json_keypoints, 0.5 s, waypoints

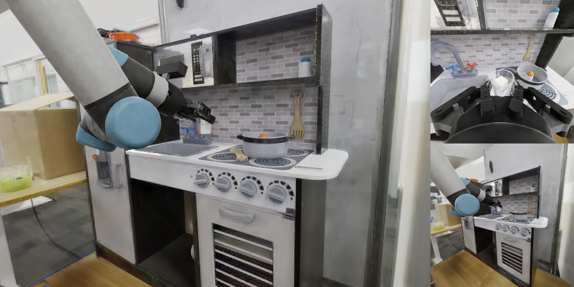R 692 -11 110, 90 -9 -43, -11 -99 -1, 47. Camera 175 -437 150, 79 59 -16, 59 -80 -4
{"arm": {"points": [583.5, 0.6, 161.6, 695.1, 22.7, 110.6, 687.9, -44.0, 110.2]}}

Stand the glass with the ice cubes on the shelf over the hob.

{"arm": {"points": [612.7, -55.7, 312.0, 724.1, -38.0, 261.9, 718.2, -95.8, 261.9]}}
